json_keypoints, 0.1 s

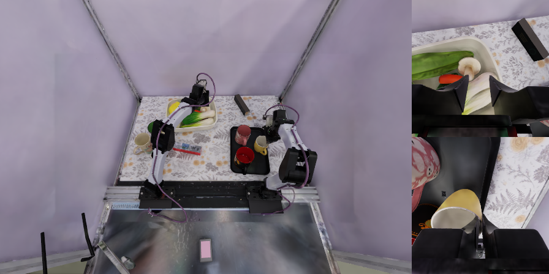R 292 -356 109, 32 -2 -95, 12 -99 6, 6. L 568 30 165, 78 -31 -55, -25 -95 17, 41. Camera -181 11 972, 51 1 -86, 1 -100 -1
{"right": {"points": [253.2, -353.2, 222.7, 290.2, -343.0, 108.3, 293.2, -368.5, 109.9]}, "left": {"points": [474.9, 66.7, 230.5, 560.5, 0.7, 170.0, 576.0, 59.1, 159.3]}}

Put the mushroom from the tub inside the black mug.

{"right": {"points": [247.2, -350.2, 226.8, 282.1, -340.0, 112.0, 283.3, -360.4, 112.3]}, "left": {"points": [472.7, 70.1, 212.8, 552.0, 14.6, 135.6, 569.6, 72.7, 135.8]}}
